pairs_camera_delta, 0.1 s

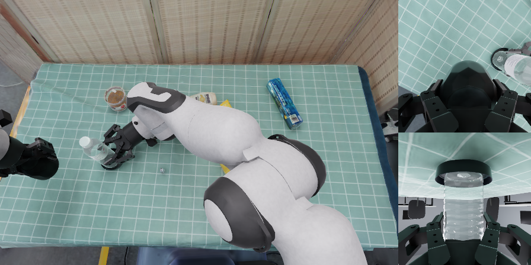R -319 75 822, -81 57 15, 50 80 -33, 51. L -437 85 657, 4 34 94, 87 -48 13, 70. Camera 860, -2 -37 -93

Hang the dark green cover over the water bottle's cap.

R: grip=-39 | L: position x=+15 y=-28 z=-33 rotation rx=-1.7 ry=-2.0 rz=+0.3 grip=-40
